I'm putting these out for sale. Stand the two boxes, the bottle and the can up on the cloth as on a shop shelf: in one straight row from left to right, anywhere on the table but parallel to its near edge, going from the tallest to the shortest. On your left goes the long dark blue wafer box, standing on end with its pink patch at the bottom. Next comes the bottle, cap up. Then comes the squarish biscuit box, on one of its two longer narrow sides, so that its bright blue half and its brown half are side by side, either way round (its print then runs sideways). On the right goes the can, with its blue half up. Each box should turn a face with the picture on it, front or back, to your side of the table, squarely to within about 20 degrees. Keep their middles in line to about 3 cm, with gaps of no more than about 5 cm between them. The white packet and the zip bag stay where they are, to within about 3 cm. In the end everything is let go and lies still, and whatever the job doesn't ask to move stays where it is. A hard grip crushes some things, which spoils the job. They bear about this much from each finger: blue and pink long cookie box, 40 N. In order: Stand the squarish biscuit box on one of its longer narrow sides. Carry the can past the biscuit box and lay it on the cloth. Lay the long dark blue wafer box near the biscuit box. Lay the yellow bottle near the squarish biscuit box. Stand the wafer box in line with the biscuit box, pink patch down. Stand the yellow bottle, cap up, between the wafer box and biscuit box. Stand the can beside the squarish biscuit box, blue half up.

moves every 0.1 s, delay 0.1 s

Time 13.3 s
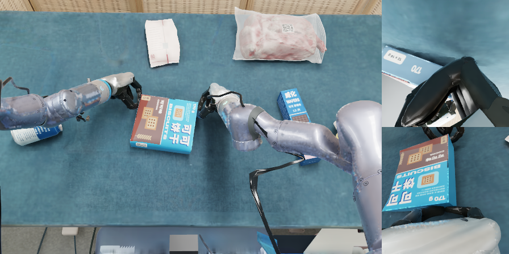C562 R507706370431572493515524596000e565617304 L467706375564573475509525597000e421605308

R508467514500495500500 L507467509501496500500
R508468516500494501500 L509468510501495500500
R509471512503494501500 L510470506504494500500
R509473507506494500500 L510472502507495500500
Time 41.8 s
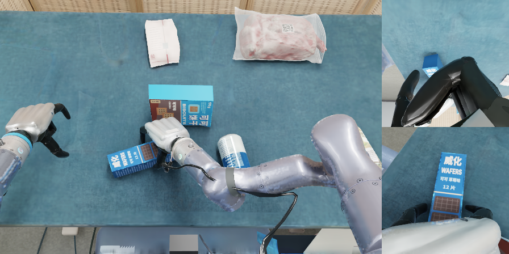C562 R476705337455586477453499588073e559623302 L430683338549587506489500599088e395588293

R500489500500500500512 L541510496
R499478499500500500506 L545510497499501500500
R508464500e510472515 L546509497499501503500
R518456499500501501500e519465515 L547508497499501505500
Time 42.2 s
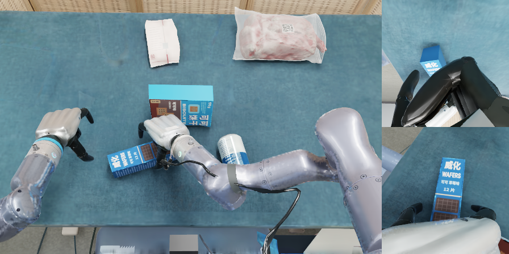C562 R476699337455586477453499588087e561620303 L444687338547588505489500599088e402598299

R540464499501511500500 L547509495499501506500
R556475497500519500500 L545510494499501507500
R566488496499522499500 L537511492499501505500
R568494497500522499500 L530512492500500503500
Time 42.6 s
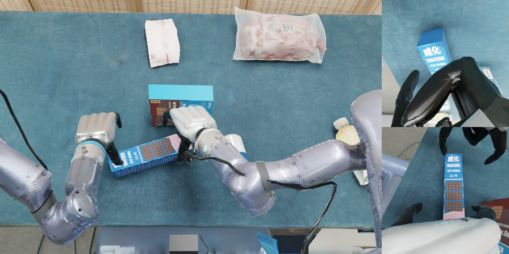C562 R494686337451586486469499595087e572612304 L460691336537593504489500599088e418610305

R568500497500522499500 L518511494
R568501498500522500500 L513509495
R567503498500521500500 L506505498
R568504498500521499500 L504501499
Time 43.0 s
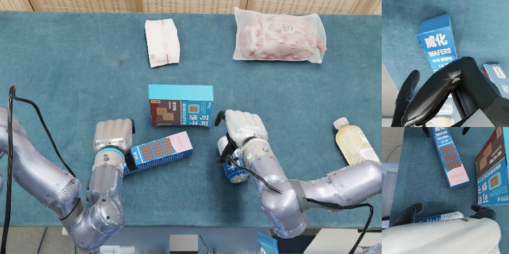C562 R521686337449586501501499600087e584615297 L467695335535593504489500599088e426616305

R568504498499521499500 L502500500
R568504498500521499500
R568505498500521499500
R568505498499521499500
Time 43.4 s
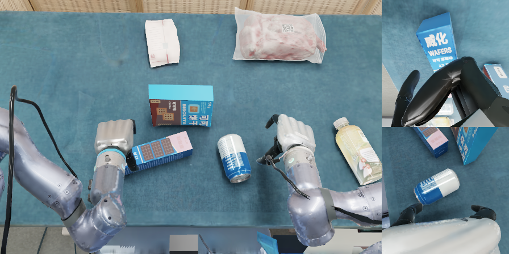C562 R549688337452586516531500595087e595615288 L467695335535593504489500599088e427616305

R569505499500521499500
R567505500500521500500
R567505500499521500500
R568503501500521500500
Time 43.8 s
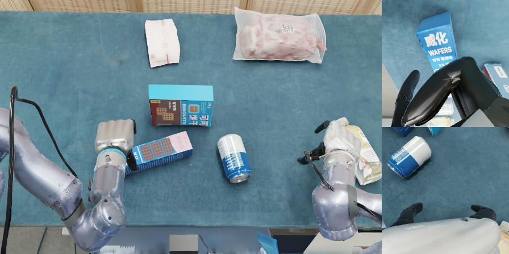C562 R576690337459587529558500581087e604611280 L467695335535593504489500599088e427616305

R566503502500522500500
R565504504500522499500
R551502507501519500500
R541501508501518500500
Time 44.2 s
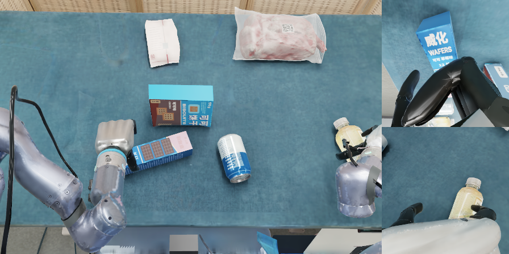C562 R602692339470587540580500560087e607608276 L468695335535593504489500599088e427616305

R522501511500512500500
R508501513500506500500
R501501508
R500500502
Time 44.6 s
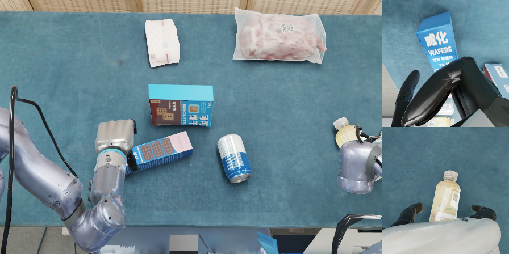C562 R611692343476587544588500547087e606608278 L468695335535593504489500599088e427617305

hold
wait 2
R499503500 L500503499500498500500
R499505500 L501505499500496499500
R500505501 L501505499500495499500
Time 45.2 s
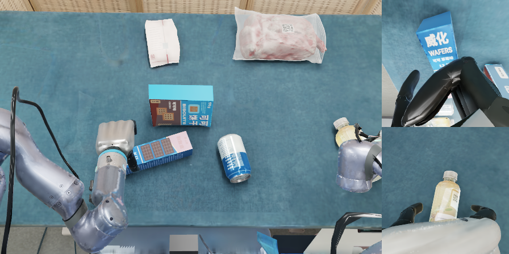C562 R611693343476587544588500547087e605609279 L468696335536593504488500599089e427617305

R500506501 L500505499500497500500
R500507501 L499506498
R500506500 L499506499
R500505500 L500507498
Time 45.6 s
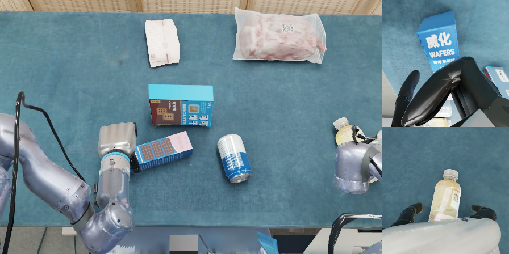C562 R611695343476587544588500547087e605611279 L468698334536593506485500599089e429620304

R500506500 L500507498
R500506500 L500506498
R500506500 L499506499
R500507500 L499507499
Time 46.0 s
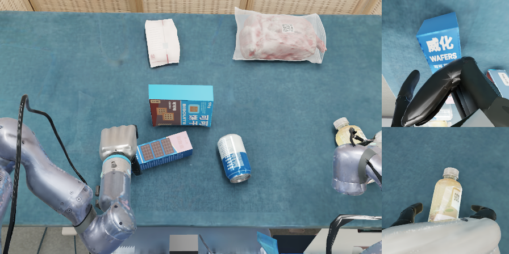C562 R611697343476587544588500547087e604612279 L469700334536593506485500599089e430621303

R500506500 L499507499
R501506500 L499507499
R501506501 L499507500
R500506500 L499506499
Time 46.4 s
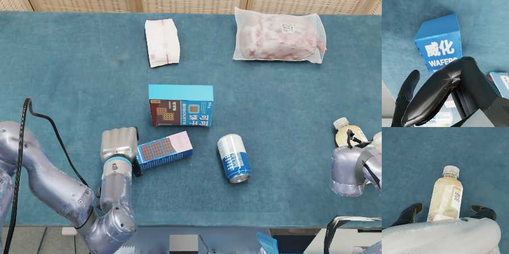C562 R611700343476587544588500547087e603614279 L469703334536593506485500599089e430622302

R500505500 L499505499
R500505500 L499506499
R500506500 L499506500
R500506500 L499506499
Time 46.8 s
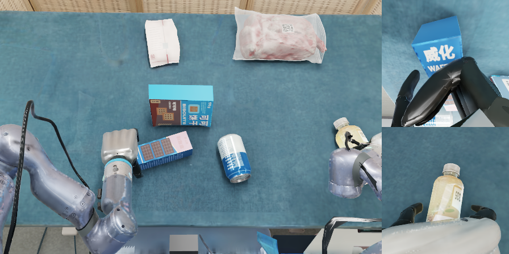C562 R611702343476587544588500547087e602615279 L469705334536593506485500599089e430624301

R500506500 L499506499
R500500500 L500500500
R500500500 L500500500
hold
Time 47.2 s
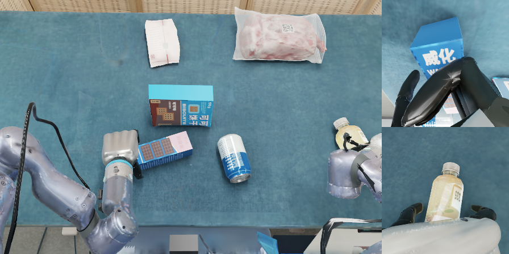C562 R611703343477587544588500547087e602616279 L469706334536593506485500599089e431624301

hold
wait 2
L499503500
L498506499
L499507499
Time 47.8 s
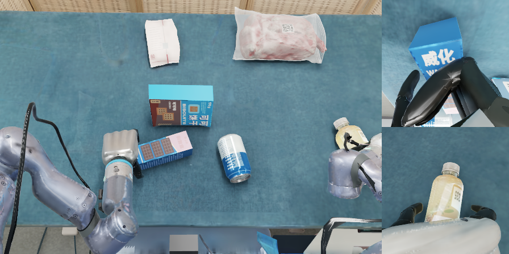C562 R611703343477587544588500547088e602616279 L469706334536593506485499599089e431624301

L500500500500500500500
L500500500
L500500500
L499499499
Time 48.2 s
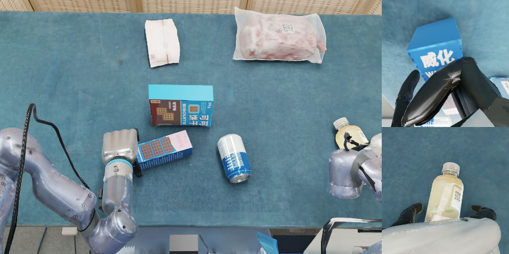C562 R611703343477587544588500547088e602616279 L469706335536593507484498599089e430625301

L499499498
L499499499
hold
hold
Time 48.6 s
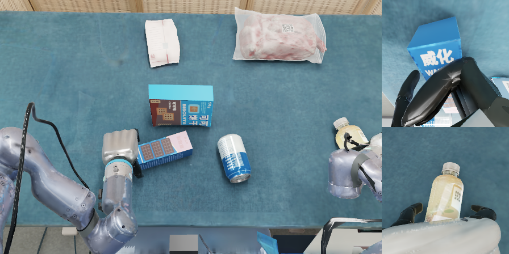C562 R611703343476587544588500547088e602616279 L469706334536593506485499599089e430624301

hold
R500500500500500500460 L499499501501500500460
R500500500500500500460 L499500501501500500460
R500500500500500500460 L500500500501500500460
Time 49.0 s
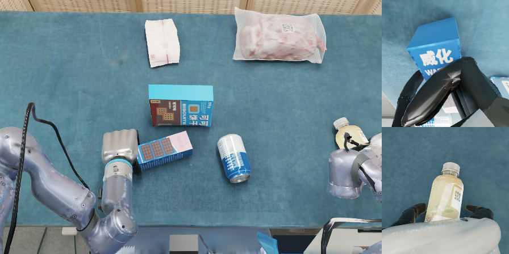C562 R611703343476587544588500547063e602616279 L469706335536593507485499599062e430624301

R500500500500500500460 L500500499500500500460
R500500500500501499460 L500500500500500500462
R500500500500501499460 L500500500500500500462
R501500499500500500460 L500500500500500500462
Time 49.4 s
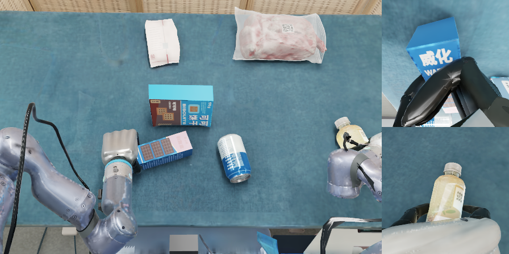C562 R611703343477587544588500547052e602616279 L469706335536593507485499599045e430624301

hold
hold
hold
hold
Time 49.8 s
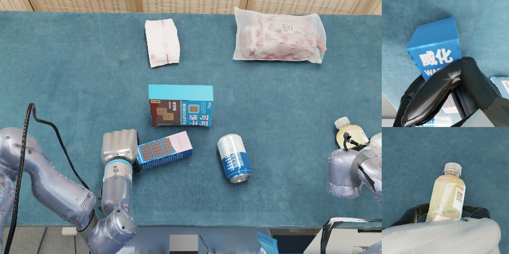C562 R611703343477587544588500547052e602616279 L469706335536593507485499599045e430624301

R497495504500499500490 L496494501500502502490
R494491507500497500490 L491488502499504503490
R485484512501493500490 L487480506499507506490
R480477517502491499490 L486475509499510508490
R474476516502489499490 L487474512499512509490
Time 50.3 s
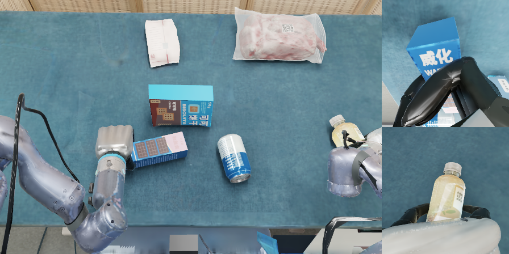C562 R606700345473587541585501553052e602614280 L465701335530595502492500600045e427618304

R472477513502488499490 L486475513499513510490
R480483509501491499490 L491482510499509507490
R479485507501491499490 L491486510500508507490
R473483506501489499490 L490486511500511509490
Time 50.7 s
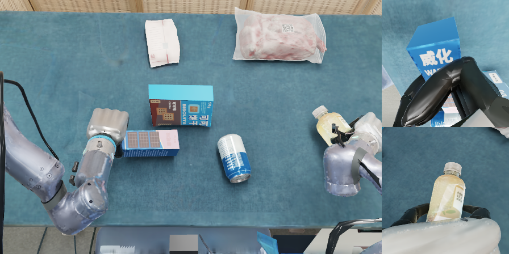C562 R596694348468587537577501564052e603610282 L459693339518598496507502600045e423605309

R477486507502491500490 L492487510500509507490
R477487506502491500490 L493487510500509507490
R472486504501489499490 L492487511501511509490
R475488505502490499490 L493489510501509507490
